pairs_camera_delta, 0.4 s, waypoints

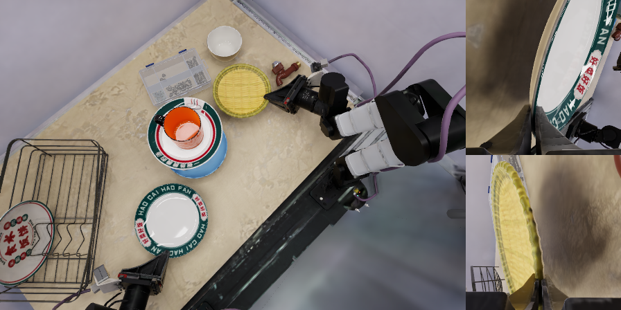R 111 -180 767, -74 -47 49, 39 29 87, 5. L -185 269 675, 8 -69 72, 9 -72 -69, 4. Camera 767, -1 -24 -97

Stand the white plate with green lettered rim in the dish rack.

R: position x=+0 y=+3 z=-3 rotation rx=-3.5 ry=+0.7 rz=-0.9 grip=-5 | L: position x=+2 y=-3 z=-14 rotation rx=-0.8 ry=+1.8 rz=-0.4 grip=-4
